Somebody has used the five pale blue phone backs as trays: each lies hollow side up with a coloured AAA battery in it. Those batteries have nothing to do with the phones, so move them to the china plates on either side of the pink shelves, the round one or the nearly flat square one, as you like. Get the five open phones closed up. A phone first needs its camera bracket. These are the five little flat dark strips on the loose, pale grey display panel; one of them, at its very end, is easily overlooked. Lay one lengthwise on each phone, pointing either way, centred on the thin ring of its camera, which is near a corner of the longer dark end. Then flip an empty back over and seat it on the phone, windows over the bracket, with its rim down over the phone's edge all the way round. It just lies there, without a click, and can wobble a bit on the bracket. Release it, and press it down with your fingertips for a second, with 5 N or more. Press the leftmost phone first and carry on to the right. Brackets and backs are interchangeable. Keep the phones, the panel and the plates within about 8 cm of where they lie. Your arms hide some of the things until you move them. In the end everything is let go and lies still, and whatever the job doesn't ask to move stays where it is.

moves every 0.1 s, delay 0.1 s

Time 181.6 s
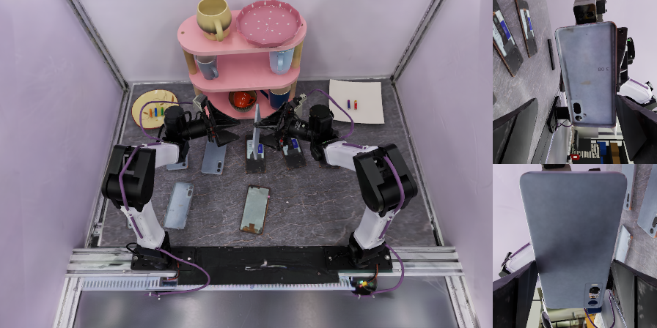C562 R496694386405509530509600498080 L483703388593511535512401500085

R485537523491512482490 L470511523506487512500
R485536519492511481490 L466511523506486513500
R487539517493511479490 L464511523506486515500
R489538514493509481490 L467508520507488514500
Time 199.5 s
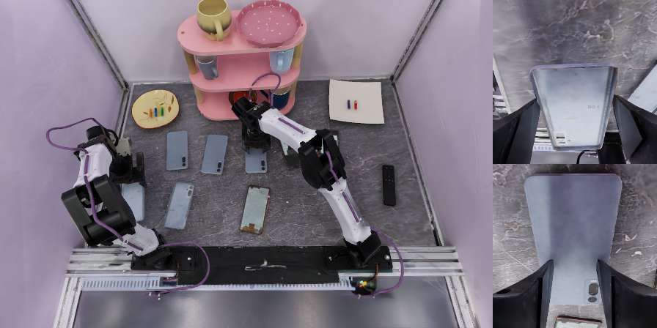C562 R496741393493598520600506506047 L390728348499599513597498524080

R499492500500500499500 L527488532521491493490
R501478496501501503500 L530486534522491491490
R502465494502503508500 L532486534522491489490
R503458491502504510500 L530485533521491488490
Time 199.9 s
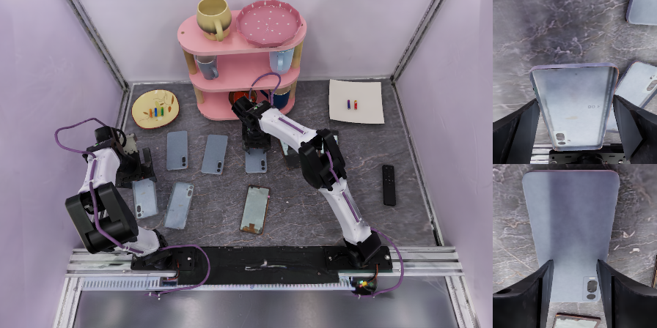C562 R497738391492598519600507506047 L399728354504596527595488529080

R502462495503507515500 L533482534522492486490
R499475500503509518500 L537480536523492484490
R498493501501508515500 L532480532521494486490
R495499504501508517500 L534477532520495484490
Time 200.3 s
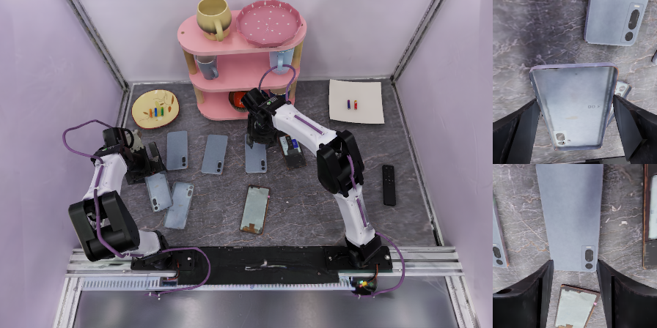C562 R500725389480595524598521500047 L410728360513590541591473532080

R492497507502508520500 L536473533521495483490
R491496506502507518500 L532475530519496484490
R491488509503508520500 L536472528519497482490
R490485512505508522500 L537469529519498480490
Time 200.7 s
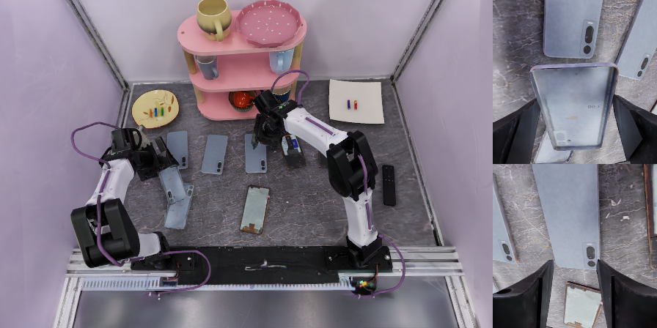C562 R501724390468591526593535493047 L419726365522583551585458532080

R491490508503507519500 L534470526517499482490
R493489508503507520500 L537466525517501481490
R492486509504507522500 L539463525517501479490
R493489507503506520500 L535465522516502481490
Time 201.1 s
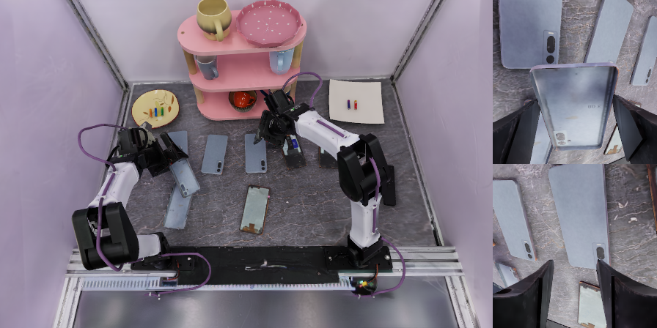C562 R501721390456584531586550487047 L430723370534574559577442528080

R494486507504505521500 L538463520516503480490
R493483509505505523500 L540460519515504478490
R493486506504504520500 L536461517514504480490
R494483506505504521500 L538458516514506479490
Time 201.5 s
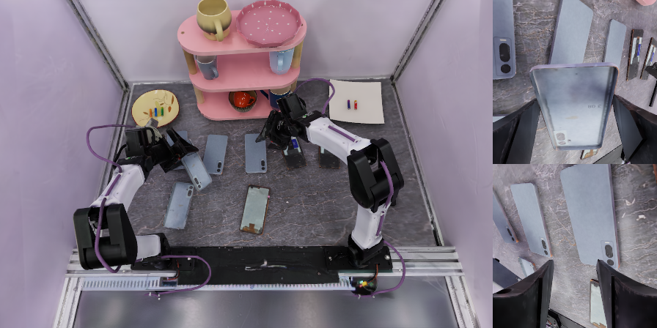C562 R503718390444575536575564483047 L442719374547563562566428522080

R493480507506503523500 L540458515513507478490
R494483506505502521500 L535462513512507480490
R496480506505502522538 L538463512510509479490
R495477507506501524538 L539463511508510478490
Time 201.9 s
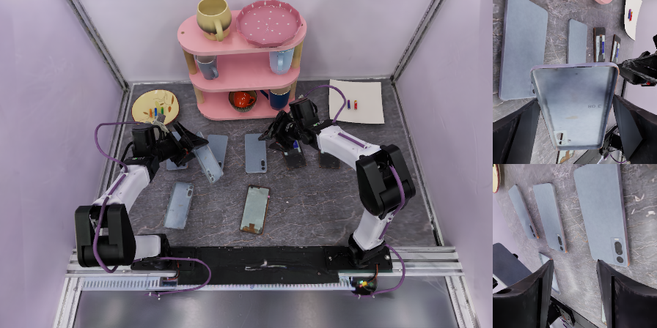C562 R505714390434563541562576482058 L452712377559550563554417515080

R495480505506500521527 L535466510508510481490
R496477505506499523500 L538464509508512480490
R496473505507498524500 L539461511508513479490
R496477503507498521500 L533463510508511482490
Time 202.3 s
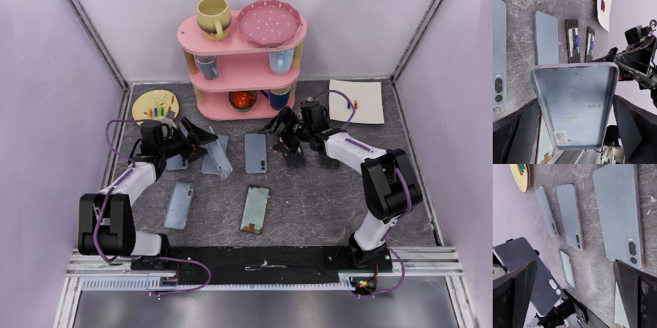C562 R506710390425549544546587483085 L464709378572539557540409512080

R499473502507497522500 L537462511508513481490
R499469501509495524500 L540457512509515480490
R499473501508495520500 L533459512510513483490
R502472499509493522500 L536462507508515482490
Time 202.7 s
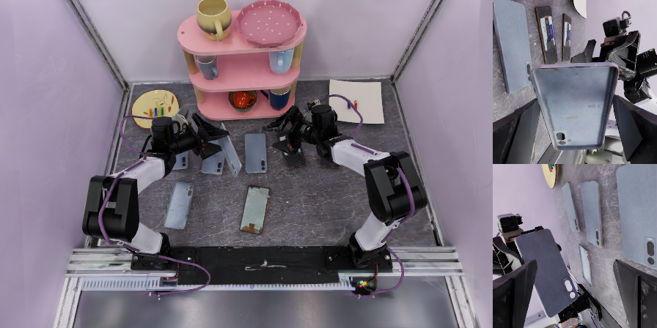C562 R509705390417532546529595487085 L476707380583529548527404511080

R503469496510491523500 L538463502507517481490
R507468488511489525500 L544465499506521480490
R508470484511487523500 L545469494505522481490
R504476484510488519500 L532470493506518484490
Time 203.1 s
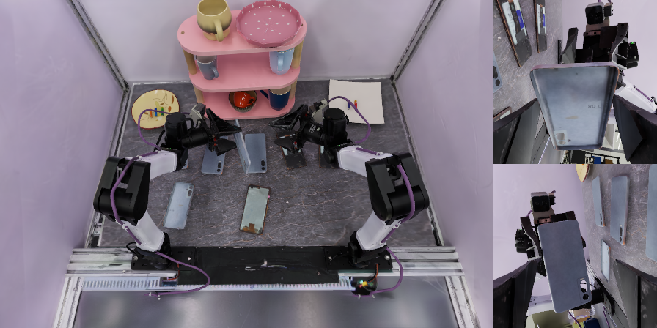C562 R512697388411511544510599495085 L488705380593517534514402512080

R496482481509489514500 L524470492507515487490
R491490481507490510500 L519471493508512488490
R488498481504492507500 L518475494508511490490
R488500485502493505500 L515479495507509492490
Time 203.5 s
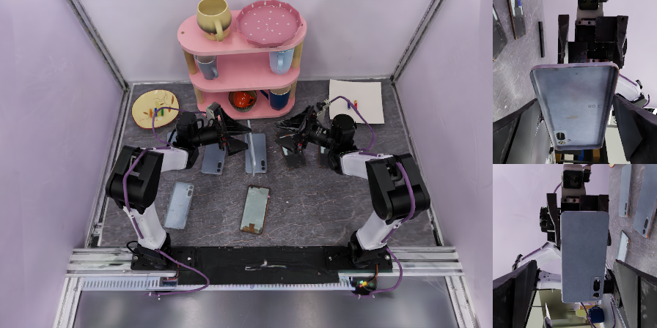C562 R513690382407497538499600503085 L495703377597508523506401512080

R487503488501495504500 L512480497507507494490
R486504490500496502500 L510479499508505494490
R486505491500497502500 L510480500508504495490
R486506493 L510482500507503496490
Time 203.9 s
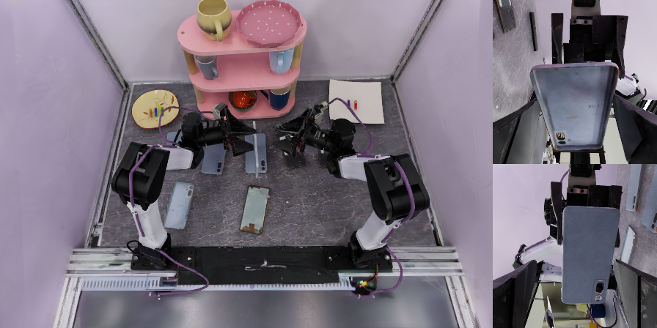C562 R510690379406495534496600504085 L499702376598505518503401512080

R488505495 L508483501507503496490
R489504497 L508483502507502496490
R490504498 L507484504507501496490
R492504499 L506485504507501497490
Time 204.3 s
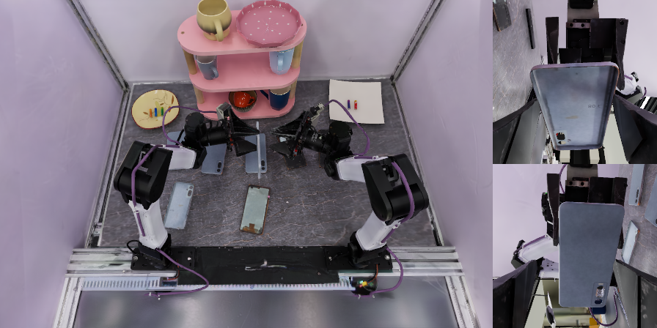C562 R508690377406494533495600504085 L501702375599505516503401512080

R493504500 L504484505507500497490
R494503501 L502483506508500497490
R495503501 L501484505507500497490
R495503501 L501485505507500497490
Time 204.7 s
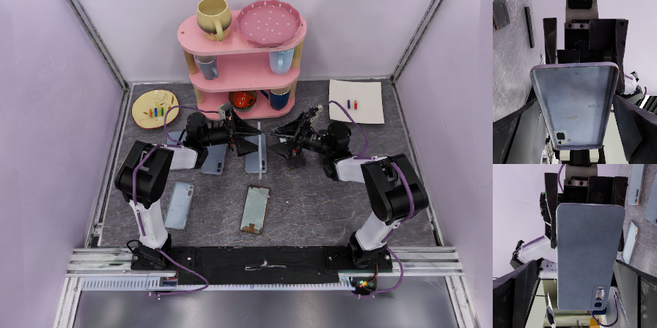C562 R508690377406495533496600504085 L502702375599505515503401512080

R495503500 L501485505507500497490
R495503500 L501486504506500497490
R497505501 L501491503504500498490
R498506502 L500496501
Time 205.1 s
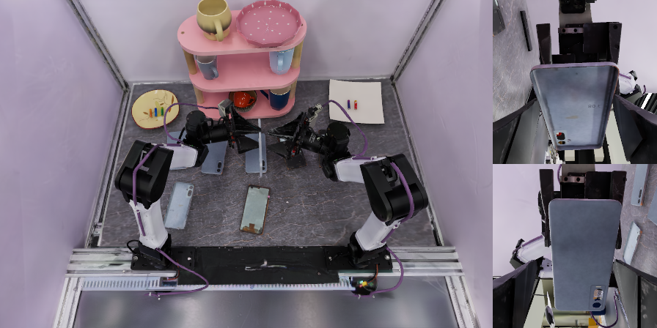C562 R506689376406493533494600506085 L502699377599501515500400507080

R500507502
R500505502
R500502501
hold
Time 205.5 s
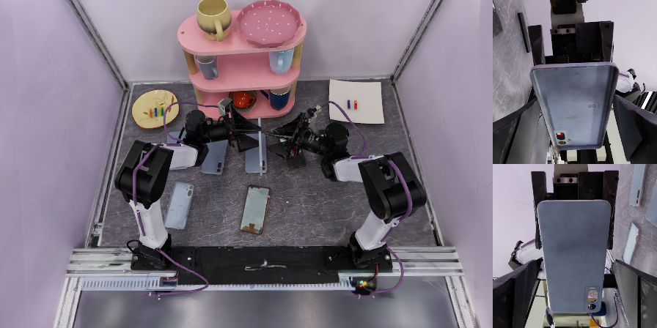C562 R506691377406494533495600504085 L502698377599501515500400506080

hold
R495501495500498499500
R490500492500496499500
R487501489501495499500
R490501491501496499500
R492501493501497499500
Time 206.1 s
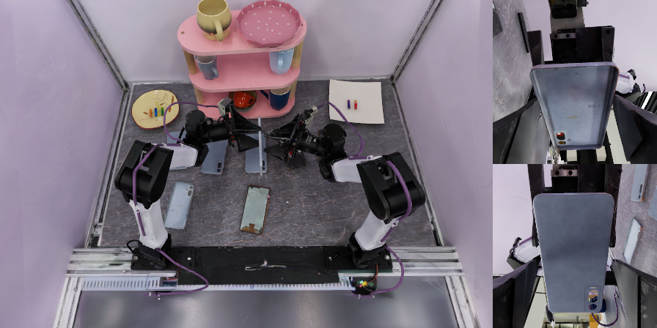C562 R503691374405494529495600504085 L502698377599501515500400506080

R494501494
R495501495501498499500
R494501495501498499500
R495501495501498499500
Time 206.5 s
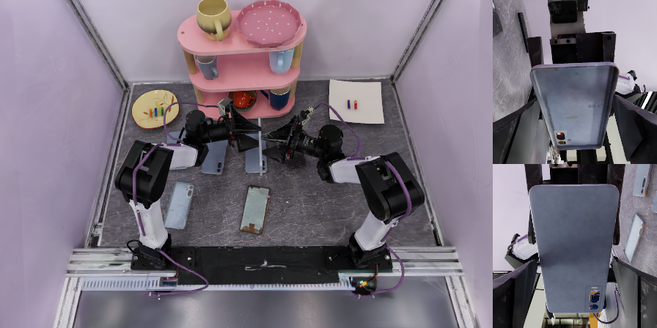C562 R502691373404494528495600504085 L502698377599501515500400506080

R494501494501497499500
R494501494501497499500
R496501496
R498501497
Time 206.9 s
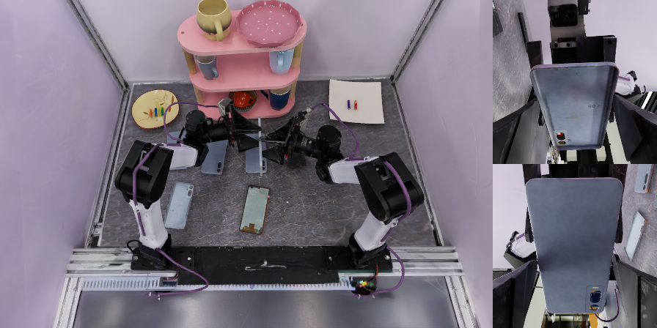C562 R500691371404494526494600504085 L502698377599501515500400506080

R499501498
R499501499
hold
hold
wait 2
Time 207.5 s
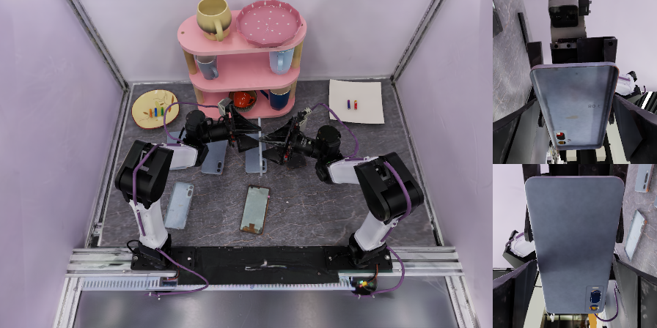C562 R500691371404494526495600505085 L502698377599501515500400506080

R499500499500499499482
R499500499499500500482
R499499500500500500487
R499499500500500500488
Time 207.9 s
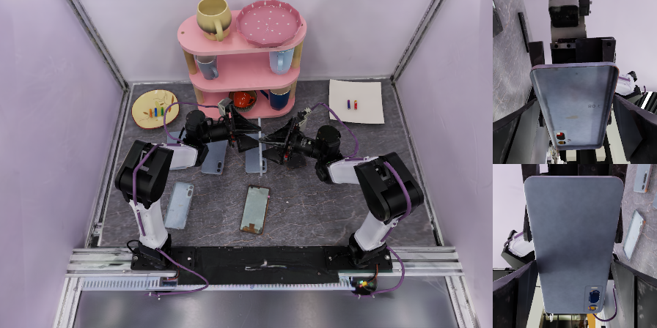C562 R500691371404494526495600505080 L502698377599501515500400506080

R499499500500500500488
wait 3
L500500500501500500514
L500500500500500500507
L500500500501500500506
R501497501
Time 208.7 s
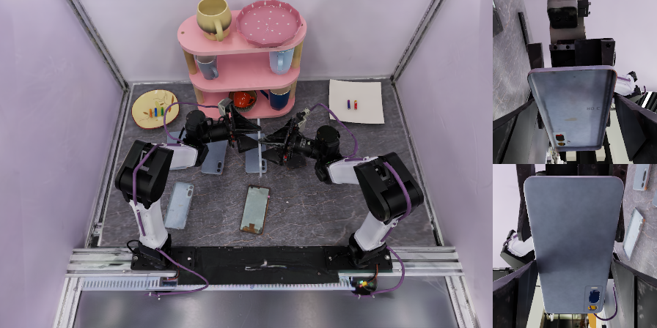C562 R499692370403495525496600504080 L502698377599501515500400507085

R503497502
R502497502
R515497504 L486499500
R528497505 L473499500
R525501520502507495490 L468503505502495503500
R516504531503511491490 L465505513504489506500
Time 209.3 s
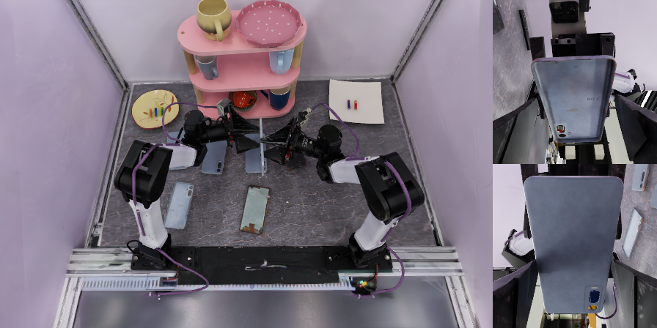C562 R504692374404495528496600504080 L498700377599502516501400508085

R503504527503510490490 L475501511505490506500
R497504533504512486490 L480502513507488509500
R495510537504515483490 L481508517506484513500
R495515537504516478490 L478517520506481517500
